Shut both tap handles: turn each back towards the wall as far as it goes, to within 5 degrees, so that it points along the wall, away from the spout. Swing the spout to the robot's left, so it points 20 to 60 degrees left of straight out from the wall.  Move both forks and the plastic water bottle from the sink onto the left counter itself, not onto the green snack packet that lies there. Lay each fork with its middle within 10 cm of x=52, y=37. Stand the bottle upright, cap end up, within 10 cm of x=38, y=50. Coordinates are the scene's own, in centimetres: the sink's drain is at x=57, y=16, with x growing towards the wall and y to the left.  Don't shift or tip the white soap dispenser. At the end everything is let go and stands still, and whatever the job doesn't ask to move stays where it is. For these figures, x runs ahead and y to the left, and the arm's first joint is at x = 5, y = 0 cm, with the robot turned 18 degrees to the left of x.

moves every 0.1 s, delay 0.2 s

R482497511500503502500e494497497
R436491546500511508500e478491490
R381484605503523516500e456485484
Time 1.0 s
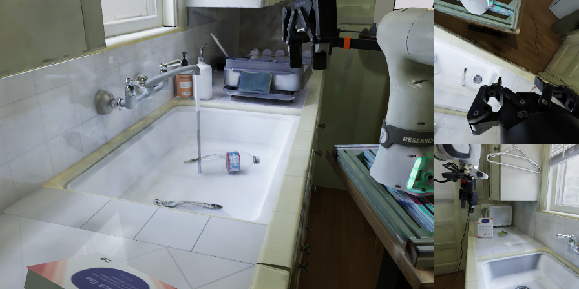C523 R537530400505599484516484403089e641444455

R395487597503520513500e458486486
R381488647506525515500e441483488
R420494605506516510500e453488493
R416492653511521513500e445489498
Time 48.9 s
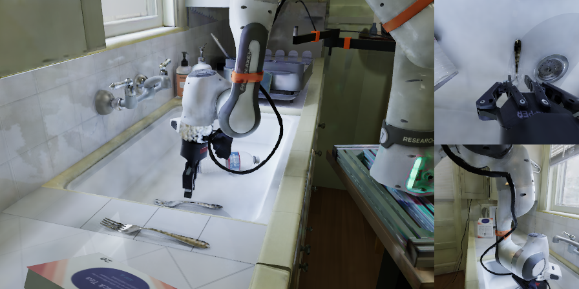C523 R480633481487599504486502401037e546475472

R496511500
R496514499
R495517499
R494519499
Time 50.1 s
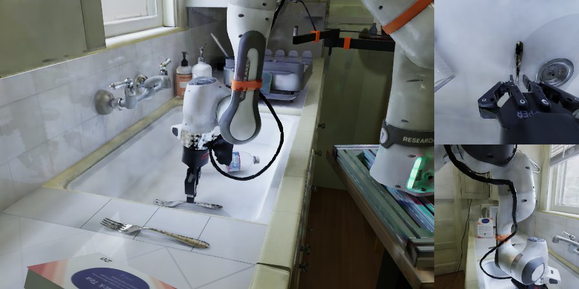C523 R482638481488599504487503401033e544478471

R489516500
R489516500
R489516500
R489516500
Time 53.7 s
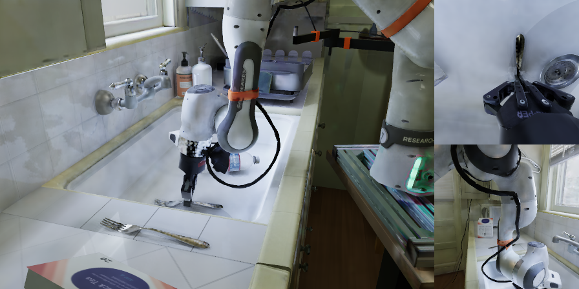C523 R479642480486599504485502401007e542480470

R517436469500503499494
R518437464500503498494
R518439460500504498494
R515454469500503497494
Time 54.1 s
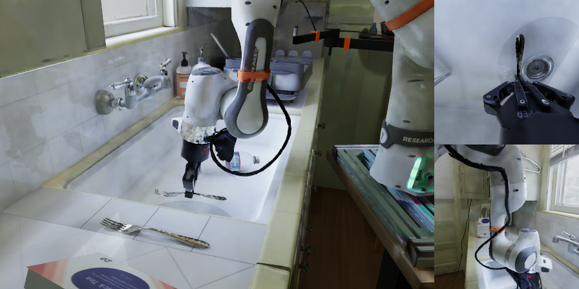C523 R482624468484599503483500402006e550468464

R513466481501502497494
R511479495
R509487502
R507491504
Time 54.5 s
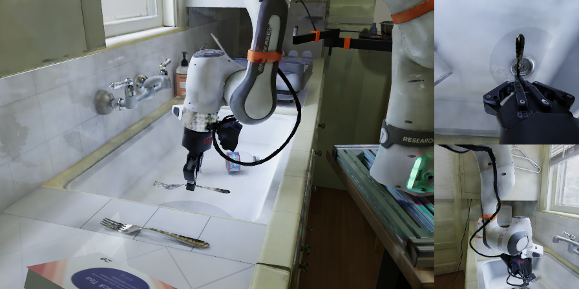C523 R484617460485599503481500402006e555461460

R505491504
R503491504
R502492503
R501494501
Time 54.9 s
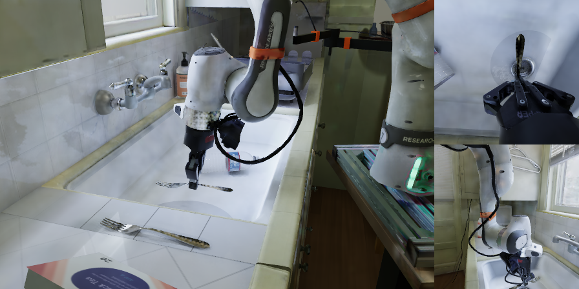C523 R485616461487599504480501402006e556460459

R501498500
hold
R500502499
R499502499
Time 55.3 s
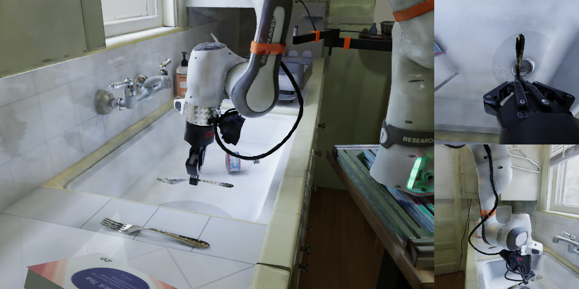C523 R486614461487599505480502402006e558458459

R498502499
R498502499
R498502500
R498502500
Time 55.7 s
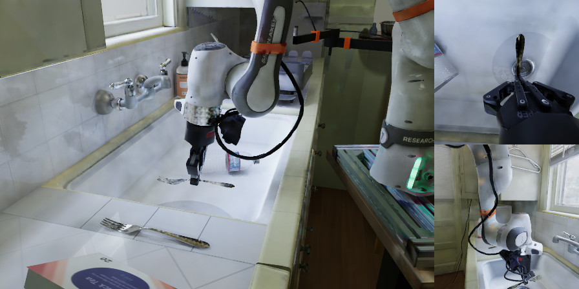C523 R486614461487599504480502402006e558458459

R498502500
R498502500
R498502500
R498502500
R498502500
R498502500
R498501500
R498501500
R498500500
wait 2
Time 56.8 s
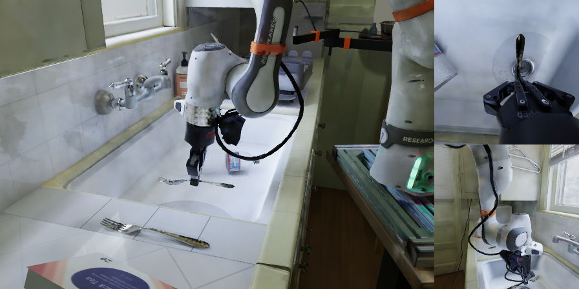C523 R486614461487599504480502402006e558459459

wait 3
R500485481499501501494
R499470462499502501494
R498458445499504501494
R500449436500505500494
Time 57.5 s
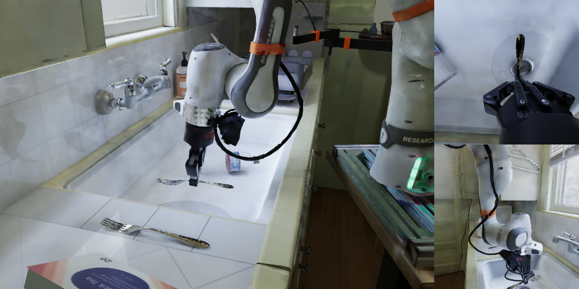C523 R484612456486599503481500402006e560457457

R504451440501506499494
R505457448502506498494
R506464457502506498494
R505474472502505498494
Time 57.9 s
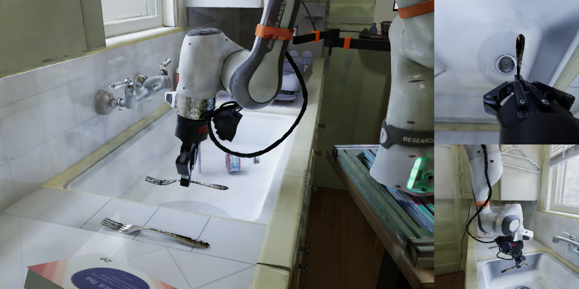C523 R481601438485599502479499402006e564453452

R502478472501505499494
R500479469501506499494
R498478462501506499494
R500480468501505499494
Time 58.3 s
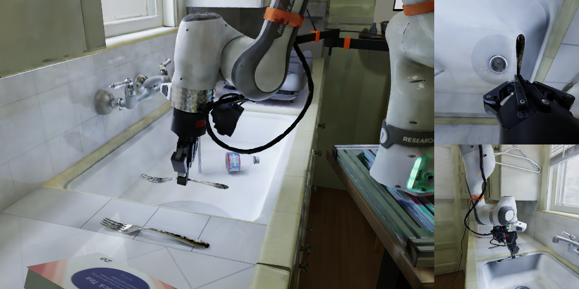C523 R481595427485599502476498403006e569450447

R498481466502505499494
R497483465502505499494
R495483461502506499494
R496487468502505499494
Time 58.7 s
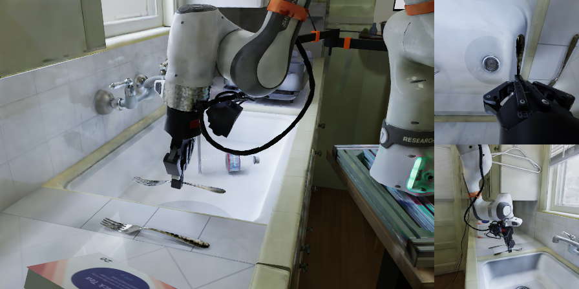C523 R479591417485599502474498403006e569450445

R493498468502505499494
R491509468502505499494
R488517467502504499494
R490521476502503499494
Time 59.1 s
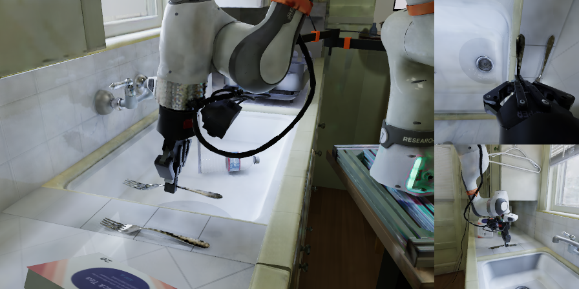C523 R477589406485599501472497404006e568451441

R492522488503503499494
R495519498503503499494
R496515503503503500494
R496510504503502501494
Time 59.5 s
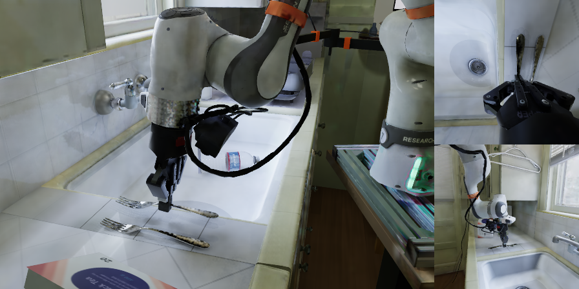C523 R476595399487599501471497404006e563455439

R496507503503502501494
R497504502503502502526
R497502502503502502526
R497501502503502502525
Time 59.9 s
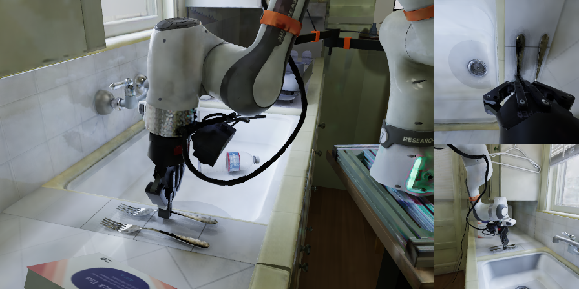C523 R476597399488599502470498404012e561456438

R497500502502502502516
R498500502502502502507
R498501502502502502500
R499501502
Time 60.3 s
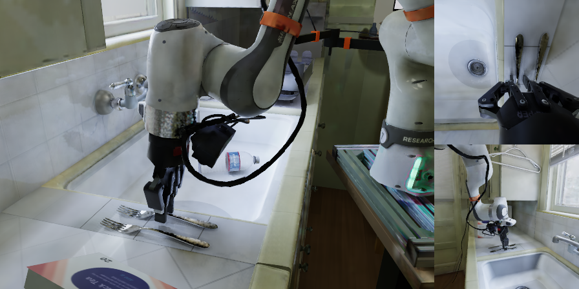C523 R475597399488599502470498405033e561457438

hold
hold
hold
hold
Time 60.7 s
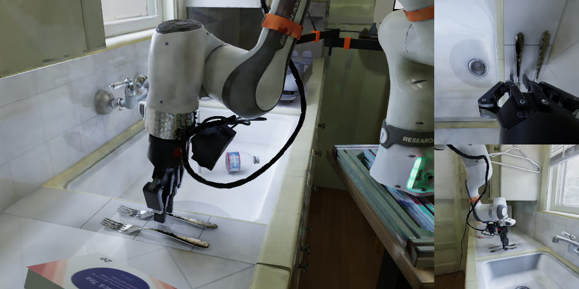C523 R475598400486599504469499405033e561457438

hold
R505482506500499499509
R509464512500499499510
R516461524500499499520
R527462535500499499513
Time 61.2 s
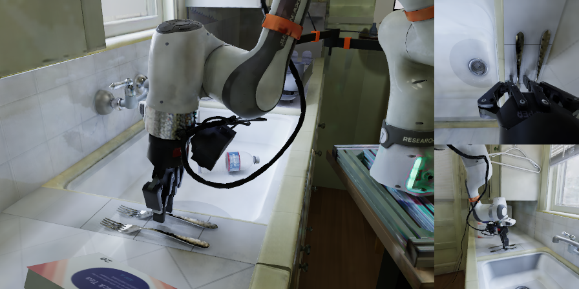C523 R474596400485599504468499405042e563455438

R534470538500499498511
R540479542500499497514
R541484542500498497511
R538487538499498498511
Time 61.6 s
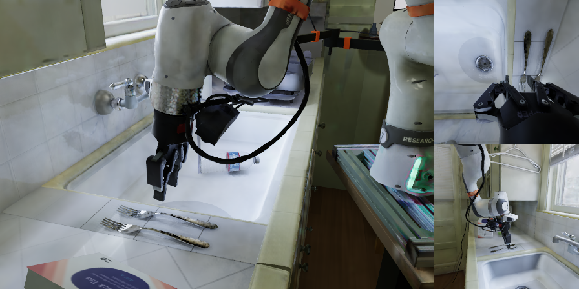C523 R478588410485599505467500405055e570450442

R537487538499498499516
R536487537499498499511
R534487536499498499509
R527488527
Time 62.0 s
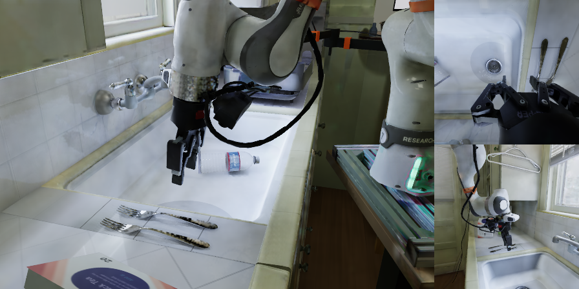C523 R486586421486599505467501405077e577446445

R524489523498498500512
R521490520498498500512
R520491519499498500509
R518491518
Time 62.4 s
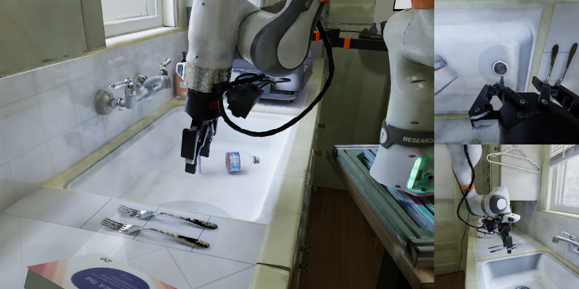C523 R491585429487599505467501405089e583443447

R516492515
R514492513
R513492512
R513492512
